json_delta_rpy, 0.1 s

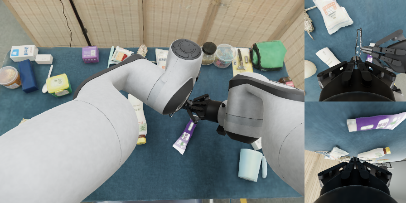R 538 -172 113, 38 69 -61, -88 48 0, 2. L 527 -120 137, -2 -3 -100, -40 -92 4, 4. Camera 253 -39 817, 39 0 -92, 5 -100 2

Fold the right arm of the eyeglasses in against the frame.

{"right": {"position": {"x": 0.5, "y": 0.4, "z": -0.2}, "grip": 0.00}, "left": {"grip": 0.00}}
